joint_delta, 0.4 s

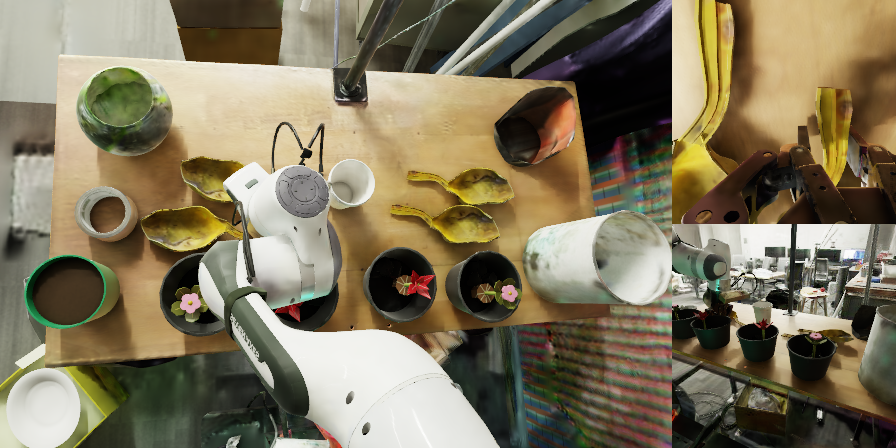R joints 3 23 15 -120 7 144 -73, 557 208 20, -2 17 -98, -99 10 4, 27. Camera 444 211 842, 16 -21 -97, -2 -98 21

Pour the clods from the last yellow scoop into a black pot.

R500500500500500499500515
